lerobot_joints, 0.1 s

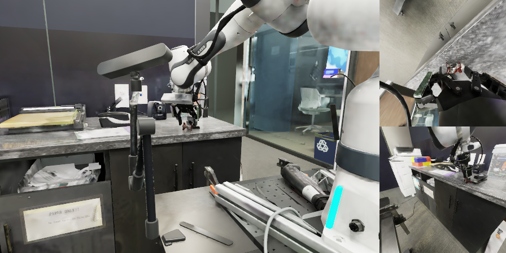R joints -13 60 30 -71 -53 130 74, 799 59 31, 23 -20 -95, 64 77 -1, 72. Camera -247 384 246, 93 -30 -20, -30 -95 0
{"j1.pos": -13.0, "j2.pos": 59.7, "j3.pos": 30.5, "j4.pos": -70.8, "j5.pos": -53.3, "j6.pos": 129.8, "j7.pos": 74.0, "grip.pos": 81}

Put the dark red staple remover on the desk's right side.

{"j1.pos": -12.7, "j2.pos": 60.8, "j3.pos": 30.2, "j4.pos": -69.6, "j5.pos": -53.5, "j6.pos": 130.1, "j7.pos": 73.6, "grip.pos": 81}
